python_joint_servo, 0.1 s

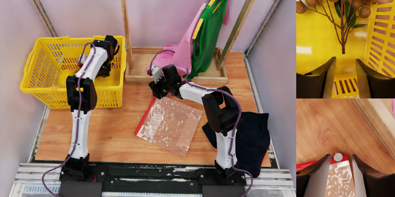R joints 30 117 75 -2 -16 -17, 420 -15 46, 45 58 -68, 80 -60 1, 38. L joints -11 139 131 -75 -31 -107, 507 270 90, 18 48 -86, 97 8 25, 37. Camera -167 0 971, 51 3 -86, 3 -100 -1
right.servo_j([0.531, 2.044, 1.309, -0.041, -0.279, -0.290])
right.gripper.move(0.038)
left.servo_j([-0.188, 2.421, 2.283, -1.317, -0.536, -1.861])
left.gripper.move(0.037)

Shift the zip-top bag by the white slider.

right.servo_j([0.542, 2.067, 1.292, -0.031, -0.262, -0.277])
right.gripper.move(0.037)
left.servo_j([-0.186, 2.410, 2.279, -1.315, -0.537, -1.860])
left.gripper.move(0.036)
